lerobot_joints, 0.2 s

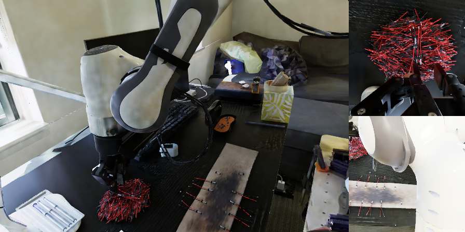R joints 25 34 3 -112 -6 150 23, 563 289 71, 6 1 -100, -17 99 0, 26. Camera 158 611 497, 50 -75 -44, -84 -54 -5
{"j1.pos": 24.6, "j2.pos": 34.4, "j3.pos": 2.7, "j4.pos": -111.6, "j5.pos": -5.7, "j6.pos": 150.0, "j7.pos": 23.1, "grip.pos": 30}

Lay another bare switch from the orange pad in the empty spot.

{"j1.pos": 24.4, "j2.pos": 34.4, "j3.pos": 2.8, "j4.pos": -111.7, "j5.pos": -5.6, "j6.pos": 150.3, "j7.pos": 22.9, "grip.pos": 30}
